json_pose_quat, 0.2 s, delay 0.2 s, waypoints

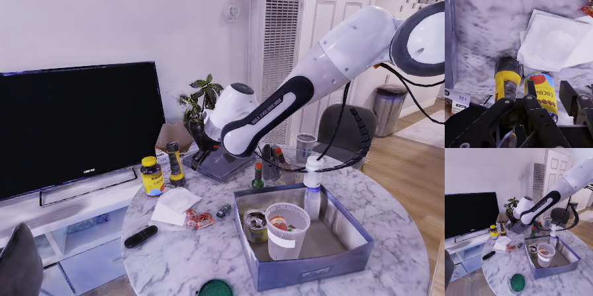R 826 182 170, 51 15 -85, -35 93 -4, 33. Camera 238 598 591, 66 -61 -45, -69 -72 -3
{"arm": {"position": [0.826, 0.182, 0.170], "rotation": [0.273, -0.179, 0.945, 0.029], "gripper": 0.033}}

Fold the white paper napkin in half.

{"arm": {"position": [0.824, 0.182, 0.174], "rotation": [0.267, -0.178, 0.947, 0.026]}}
